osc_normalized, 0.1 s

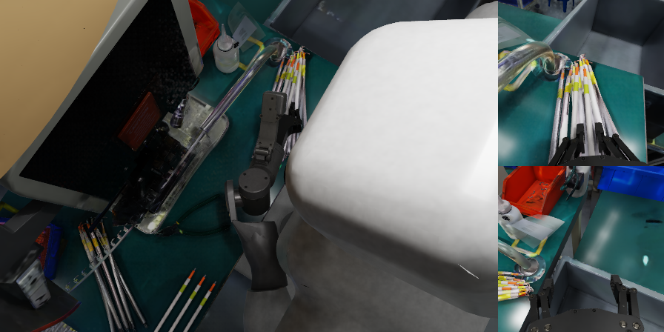R 267 -433 159, 77 31 -56, 39 -92 3, 72. L 209 -178 24, 19 -86 -47, -93 -31 21, 14. Camera 126 115 871, 10 -15 -98, -84 -54 0

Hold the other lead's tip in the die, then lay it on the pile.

[0.000, 0.000, 0.000, 0.000, 0.000, 0.000, -1.00, -0.005, 0.010, 0.055, 0.000, 0.000, 0.000, 0.40]
